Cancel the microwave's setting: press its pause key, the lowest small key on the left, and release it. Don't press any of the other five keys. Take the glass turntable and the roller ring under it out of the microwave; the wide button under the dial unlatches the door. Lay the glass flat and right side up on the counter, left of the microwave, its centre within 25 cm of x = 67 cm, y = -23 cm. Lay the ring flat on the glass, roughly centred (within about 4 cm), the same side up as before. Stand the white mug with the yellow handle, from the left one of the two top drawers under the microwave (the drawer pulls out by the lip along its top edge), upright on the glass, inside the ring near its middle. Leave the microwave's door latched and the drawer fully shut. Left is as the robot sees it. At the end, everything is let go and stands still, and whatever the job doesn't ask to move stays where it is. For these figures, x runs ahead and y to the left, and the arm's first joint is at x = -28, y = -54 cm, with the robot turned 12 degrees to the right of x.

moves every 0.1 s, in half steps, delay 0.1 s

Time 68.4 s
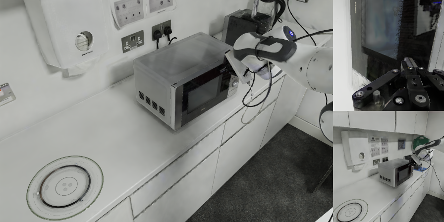C542 R559662496454573551446432549000e607595350

R492502531511502501500
R492502531511502501500
R516506504511502501500
R539508475509502504500
R545530444508498506540
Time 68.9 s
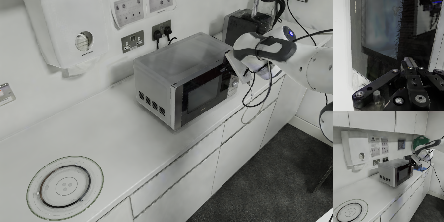C542 R559662496454573551446432549000e607594350

R546550417506496509540
R534580395503490512539
R522600384502488514531
R515614380500486515523
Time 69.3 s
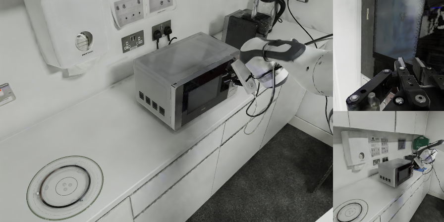C542 R562670488448570550448428547023e610592347

R511620381499486513514
R509620381499486513506
R507618382500486515500
R505616387502486516500
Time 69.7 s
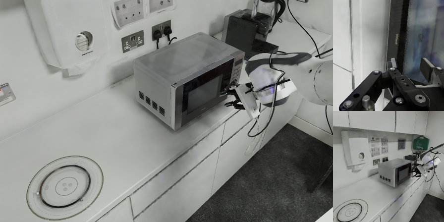C542 R560689473440567544450426545042e611591345

R504616391504488515500
R499620405509494512500
R492628417513498509500
R484636432518504504500
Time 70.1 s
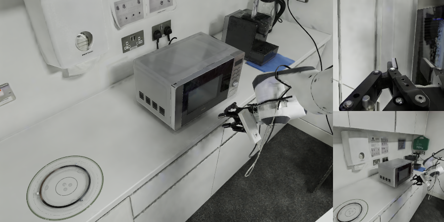C542 R557706458431561540454421541042e610592346

R478644442521510501500
R475632461520512499500
R471620477519510495500
R469588502513508494500
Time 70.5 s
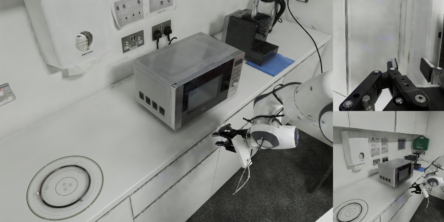C542 R551724449430554547459416535042e606596352

R468560525509506494500
R481534530505506495500
R497520526505506495500
R510518514502506493500
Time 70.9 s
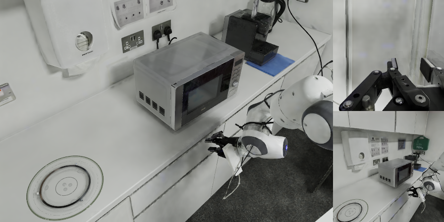C542 R544732450430552549459415533042e601601358

R518516505502506493500
R519516503502506493500
R521516501502506493500
R519516501500504494500
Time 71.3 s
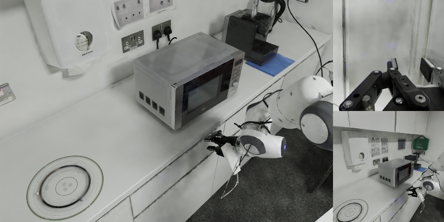C542 R544732452431552550459414532042e601602359

R514512498500504494500
R510506499
R504500499
hold
